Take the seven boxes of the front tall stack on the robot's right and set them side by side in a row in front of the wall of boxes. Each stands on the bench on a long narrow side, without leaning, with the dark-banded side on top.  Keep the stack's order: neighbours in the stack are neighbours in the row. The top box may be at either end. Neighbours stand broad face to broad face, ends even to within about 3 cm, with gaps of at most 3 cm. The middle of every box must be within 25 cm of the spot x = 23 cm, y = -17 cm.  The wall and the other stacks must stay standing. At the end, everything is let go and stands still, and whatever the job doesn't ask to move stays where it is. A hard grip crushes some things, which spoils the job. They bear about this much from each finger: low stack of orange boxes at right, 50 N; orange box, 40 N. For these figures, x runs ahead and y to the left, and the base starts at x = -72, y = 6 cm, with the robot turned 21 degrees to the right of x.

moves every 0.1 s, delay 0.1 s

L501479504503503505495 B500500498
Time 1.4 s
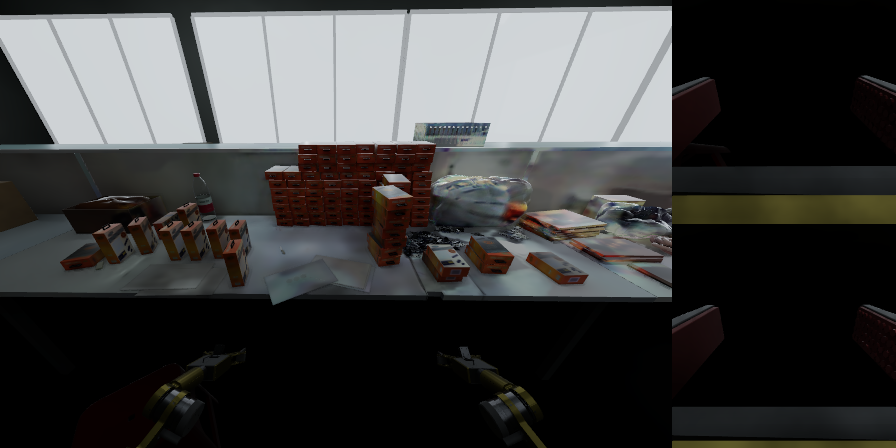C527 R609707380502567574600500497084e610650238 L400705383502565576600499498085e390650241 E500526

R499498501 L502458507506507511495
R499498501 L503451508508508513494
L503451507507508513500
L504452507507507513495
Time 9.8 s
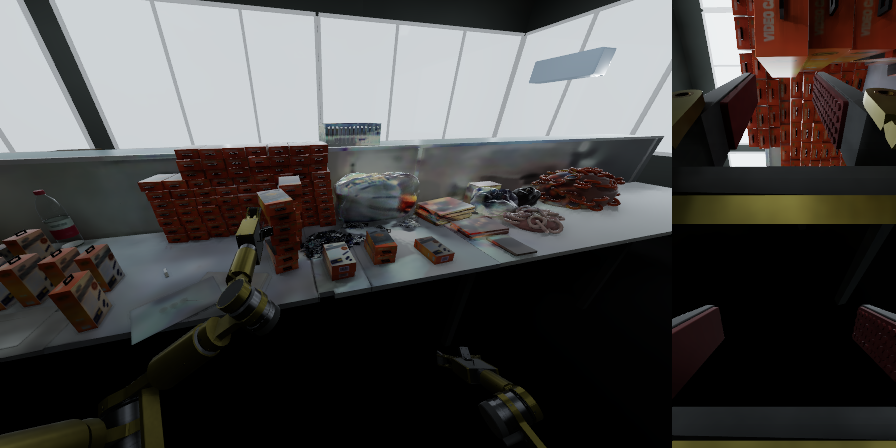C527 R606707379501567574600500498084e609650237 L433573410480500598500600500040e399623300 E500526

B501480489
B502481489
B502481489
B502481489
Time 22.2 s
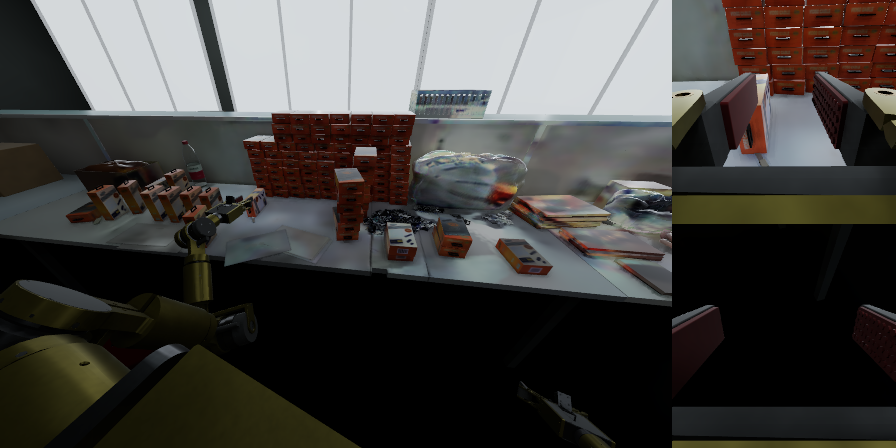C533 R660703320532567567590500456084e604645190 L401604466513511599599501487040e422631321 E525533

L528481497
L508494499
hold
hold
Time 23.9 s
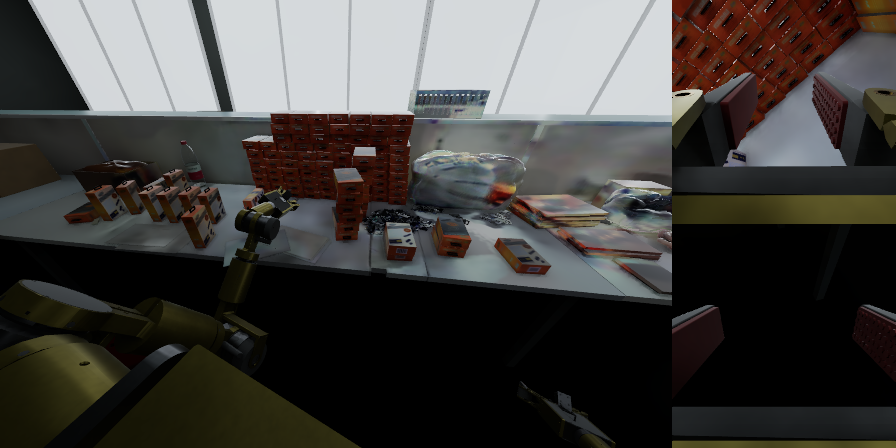C533 R660703320532567567590500456084e604645190 L457598459519524595565569470040e430630321 E525533

L562487468510507526500e501504496
L560485464511507524500e502504496
L557483460512507522500e503503496
L553483458512506519500e503503496
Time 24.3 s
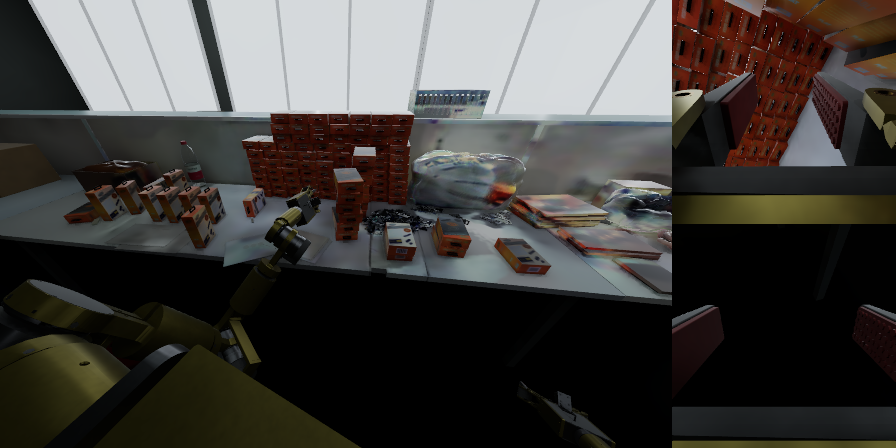C533 R660703320532567567590500456084e604645190 L483592445520517596531592478040e430632320 E525533

L548483457512506516500e503503496
L542482458511505513500e503503496
L535484461510504511500e504502496
L528487467509504508500e503502496
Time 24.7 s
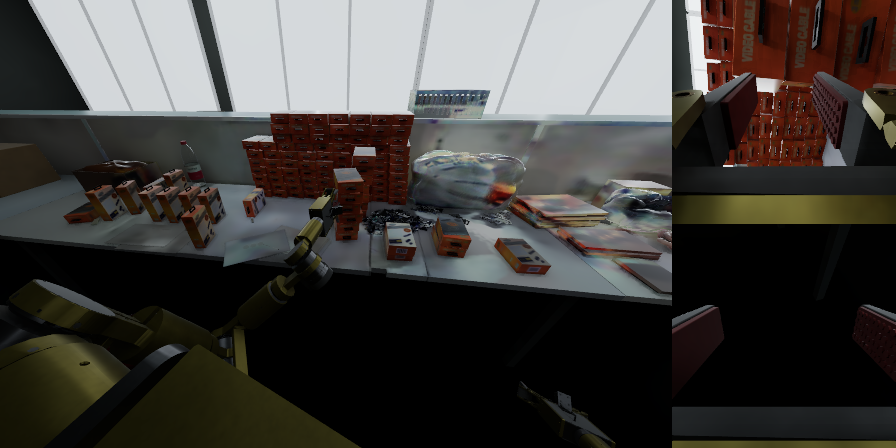C533 R660703320532567567590500456084e604645190 L502584428525505597507599493040e432633319 E525533

L519491476506503505500e501502497
L510495486503501503500e501501499
L504497494e501500499
hold
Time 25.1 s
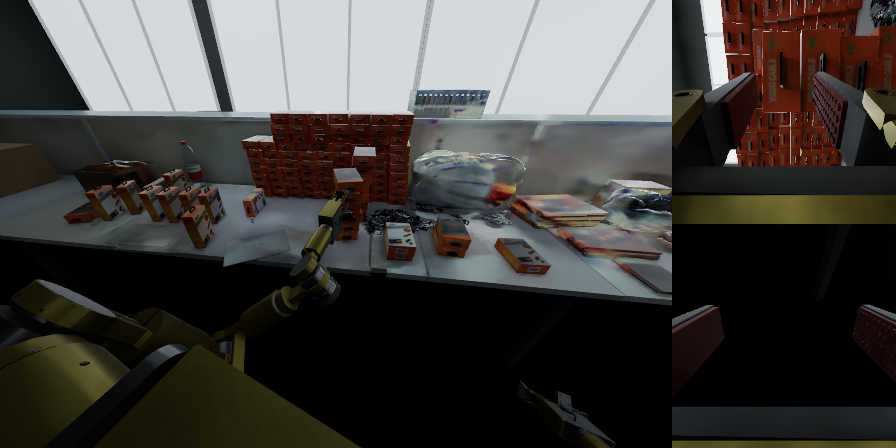C533 R660703320532567567590500456084e604645190 L509581419528500596500600500040e432634318 E525533

hold
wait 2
L502500506500498500495
L504500511500495500495
L504499513500493500492
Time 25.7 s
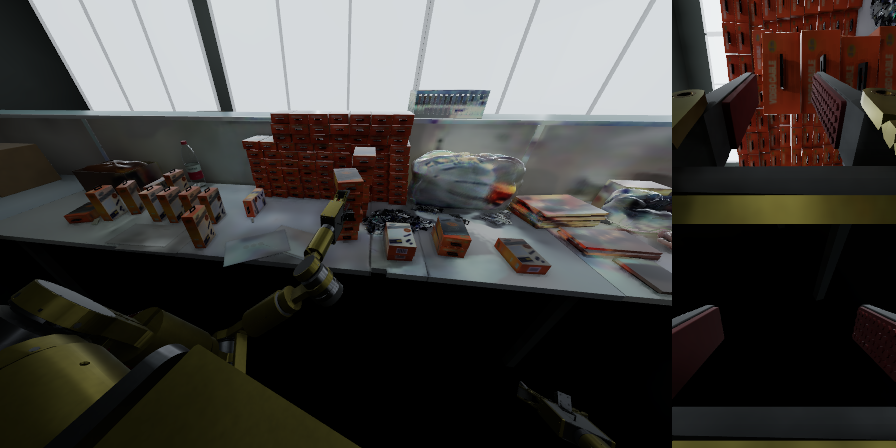C533 R660703320532567567590500457084e604645190 L510581420526500597500600501037e434633318 E525533

L505498513500493500492e511486517
L505498511500495499492e505486520
L505497511501495500492
L505499512500494500492
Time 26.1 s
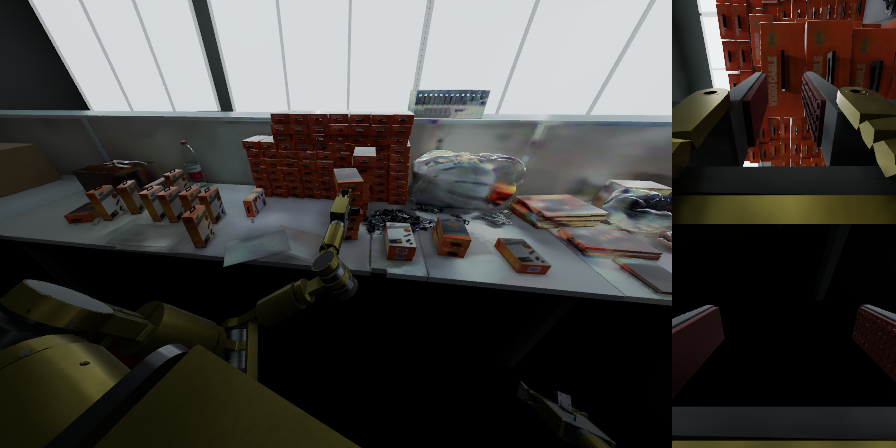C533 R660703320532567567590500457084e604645190 L511581425517500599500600500024e440628323 E525533

L505498512500494500493
L505498513500494500500e510482518
L504498511500495500500e505481521
L502496511
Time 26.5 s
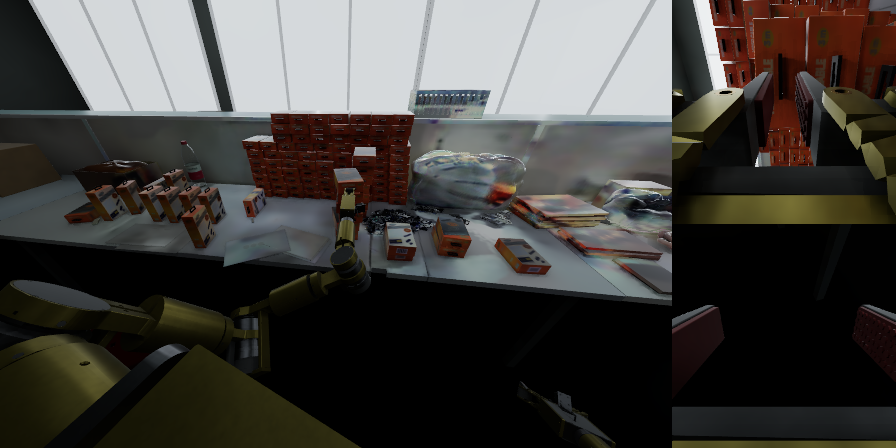C533 R660703320532567567590500456084e604645190 L513581431508500600500600500016e445622327 E525533

L502498513
L501500514
L500500508500500500495e494491513
L499500502500500500495e493492513
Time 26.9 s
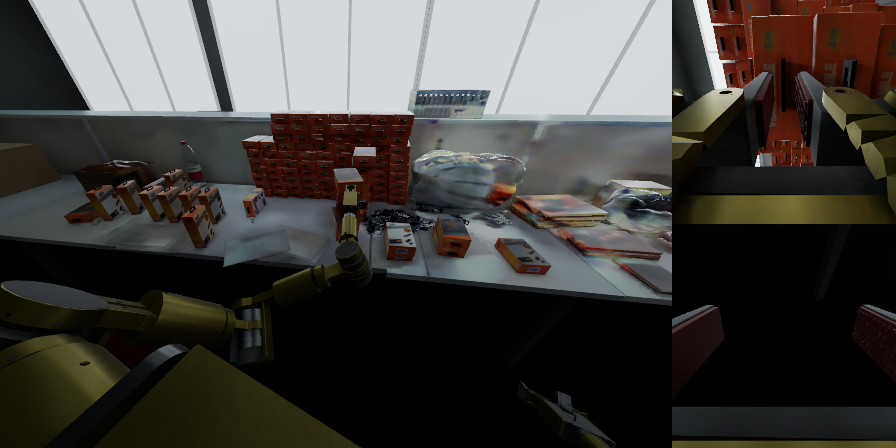C533 R660703320532567567590500456084e604645190 L514580435506500600500600500016e445618331 E525533

L500498500501500500494
L500499500501500500495
L500500500500500500495
hold
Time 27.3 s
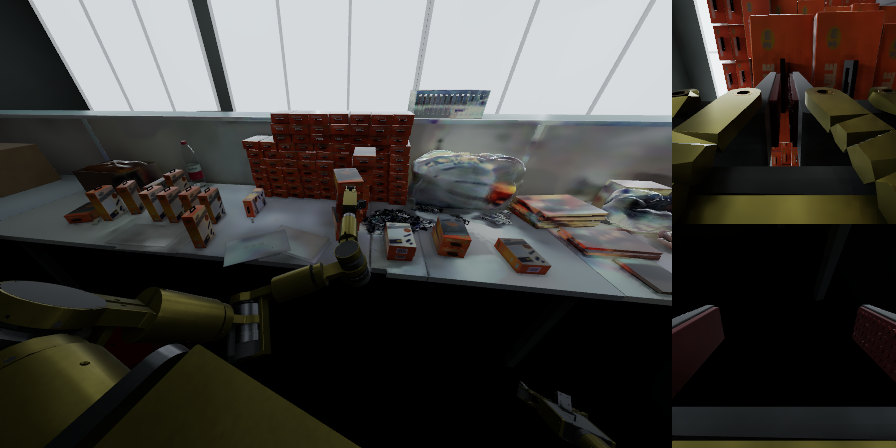C533 R660703320532567567590500456084e604645190 L514580436507499600500600501003e443617334 E525533

L496499496500503500500e485502506
L492499491500507500500e473508505
L490500490500508500500
L492501493500506500500
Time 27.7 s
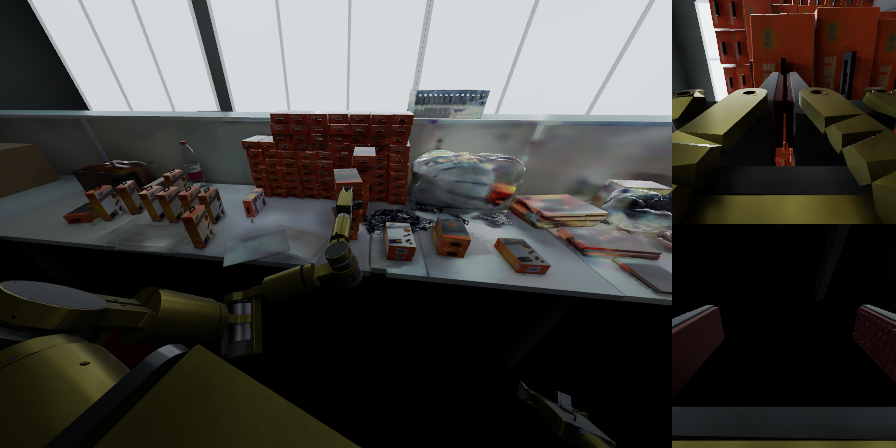C533 R660703320532567567590500456084e604645190 L512580434513500599501600500001e437619336 E525533

L492501492500507500500
L491501490500508500500
L490501490500508500500
L492501493500506500500e479509495
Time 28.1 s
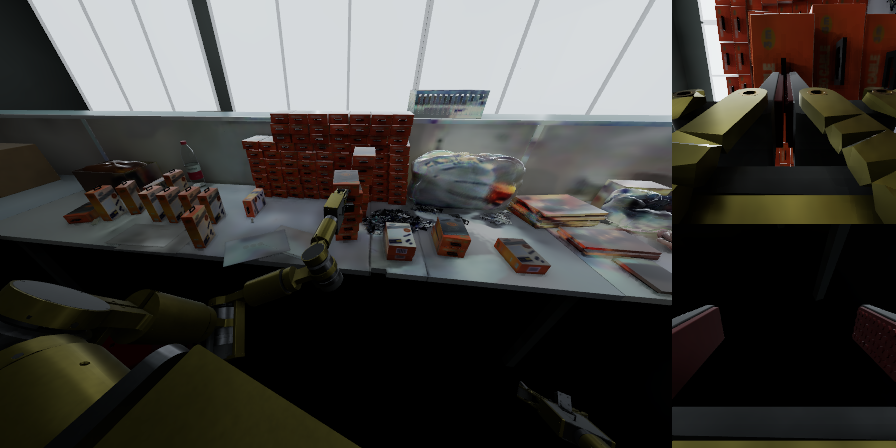C533 R660703320532567567590500457084e604645190 L508580430524500597501600500001e426622335 E525533

L492501493500506500500e478508495
L491501490500508500500
L489501490500508501500
L491501492500506500500
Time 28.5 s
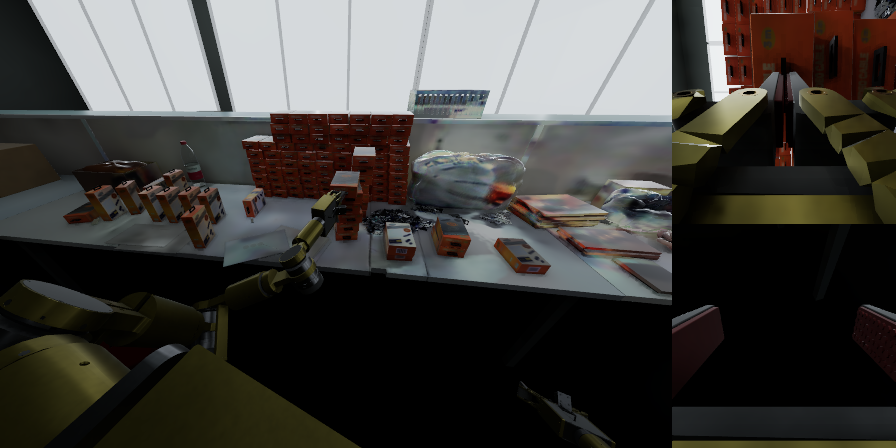C533 R660703320532567567590500457084e604645190 L505580426534500594501600500001e415625334 E525533

L496501497500503500540
L499501499500501500540
L499500500500500500540
L499501500500500500535
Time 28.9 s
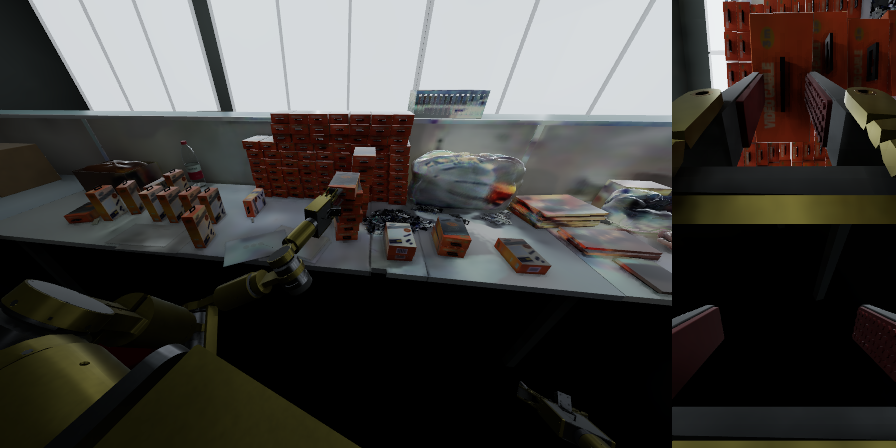C533 R660703320532567567590500457084e604645190 L504580424538500592501600500036e410625334 E525533

L500501501500494500522
L501501503500488500512
L507499506500488500500
L508499510500488500500
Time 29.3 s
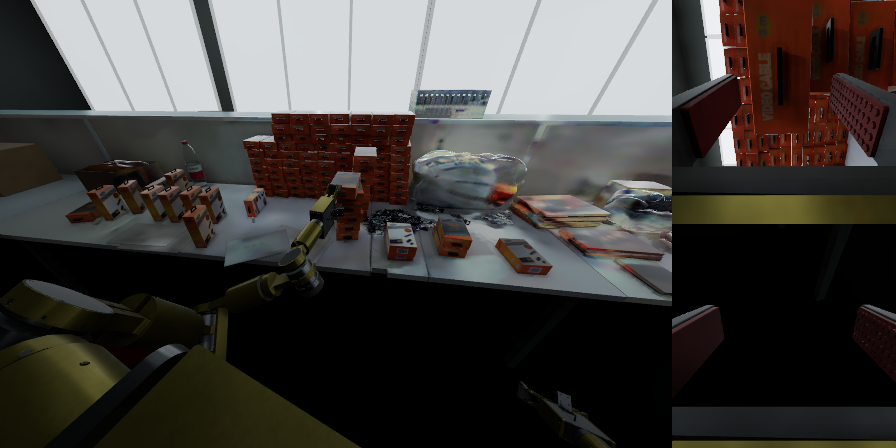C533 R660703320532567567590500456084e604645190 L504581426528500596500600500063e418626333 E525533

L506499508500491500500
L507498507500491500500
L507499510500488499500
L506498508500491499500
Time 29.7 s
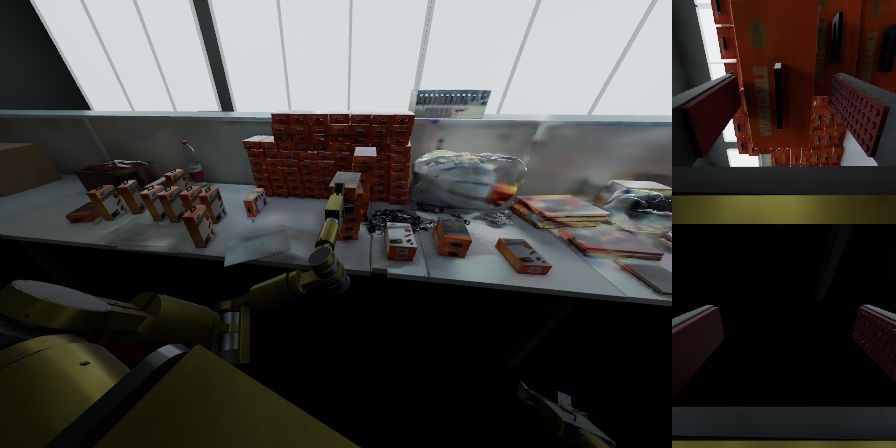C533 R660703320532567567590500456084e604645190 L506581430512500599500600500063e432623333 E525533

L507498508500497500495
L508499510500500500495
L504499506501500500492
L501499502501500500492
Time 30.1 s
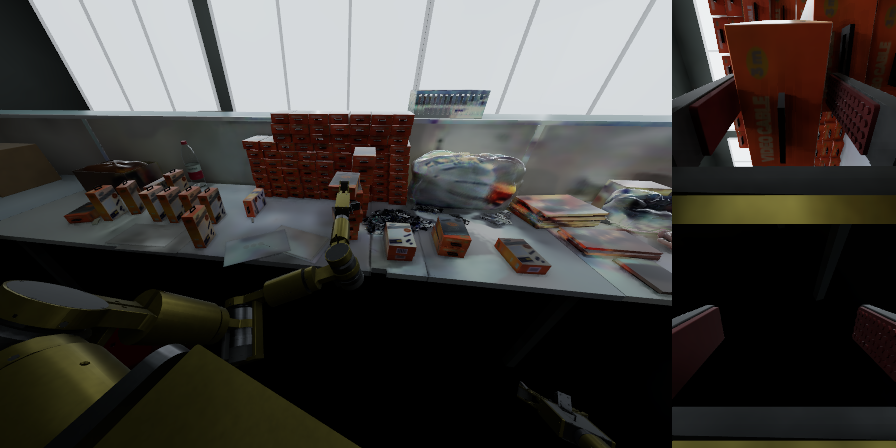C533 R660703320532567567590500456084e604645190 L509580433506500600500600500057e439620333 E525533

L500500500500500500492
L500500500500500500492
L500499500500500500492
L499500500500500500492
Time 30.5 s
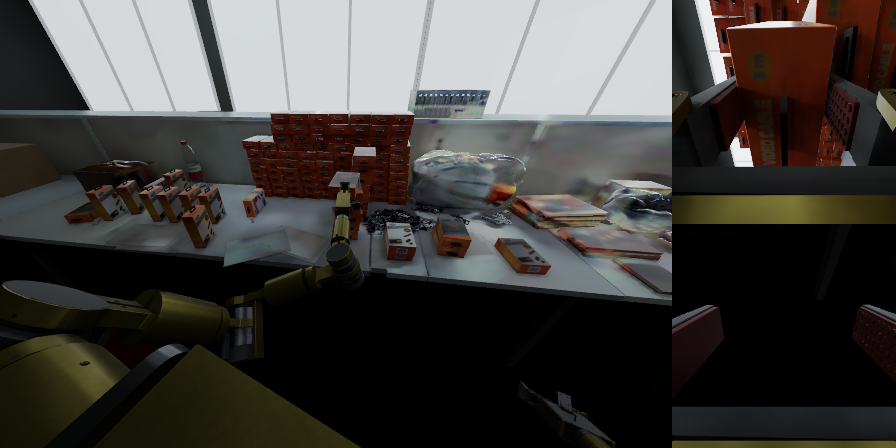C533 R660703320532567567590500456084e604645190 L509580433506499600500600501046e439619333 E525533

L500494500500500500493
L500489500500500500494
L497480500500506500495
L494474500500512500495e471497515
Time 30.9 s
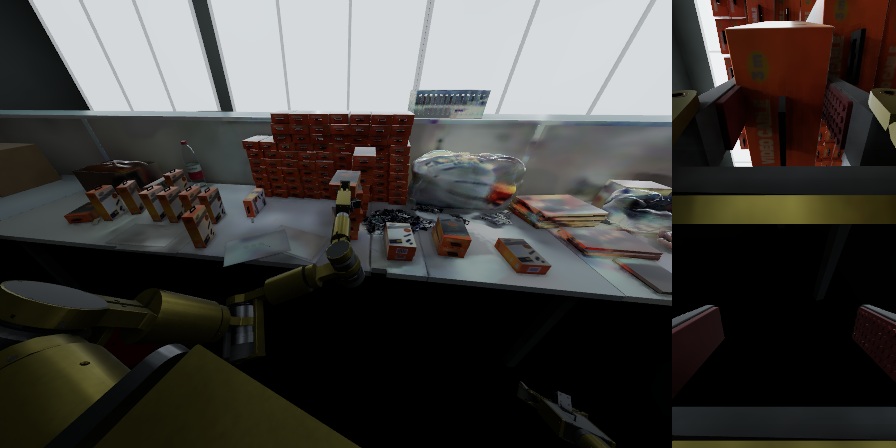C533 R660703320532567567590500456084e604645190 L509578433509500600500600500043e438619335 E525533

L491477500500514499506e463498516
L491481500500514500500
L491482501500514500500
L491483502501514500500
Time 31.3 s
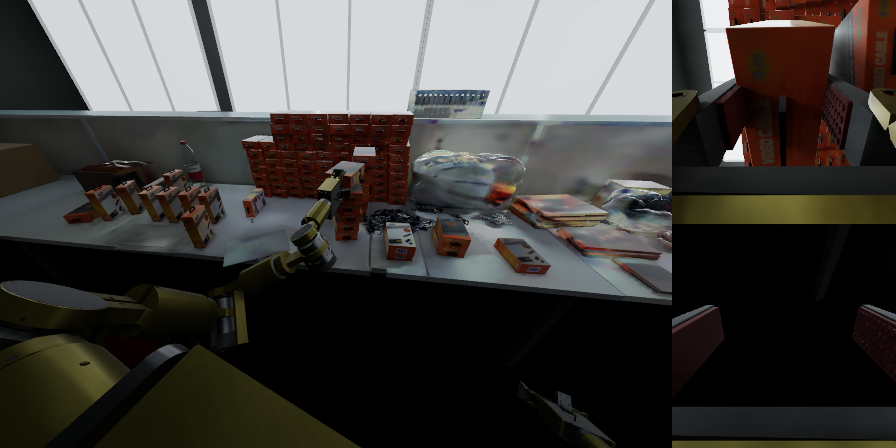C533 R660703320532567567590500456084e604645190 L506568433529500596500600500043e424617340 E525533

L491483503501514500500
L491483503500514500500
L493490502500507500500
L496496501
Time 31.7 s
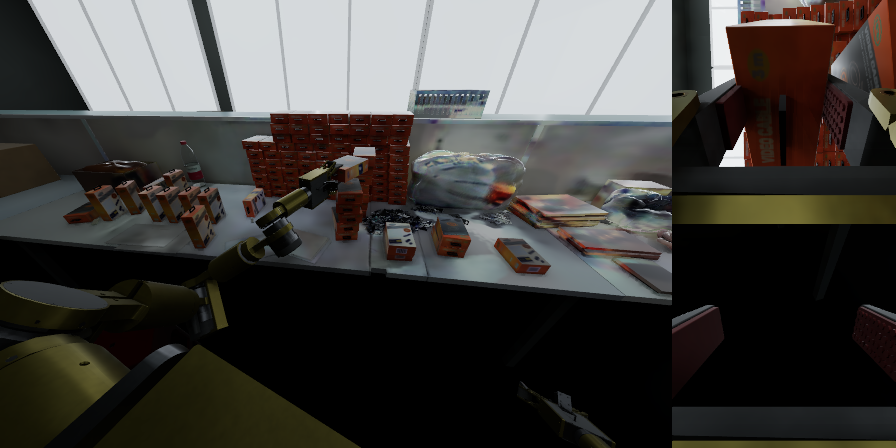C533 R660703320532567567590500457084e604645190 L503563434547501588500600499043e408614344 E525533

hold
hold
hold
L498500503e499500500
L493504514497499498500e499500499
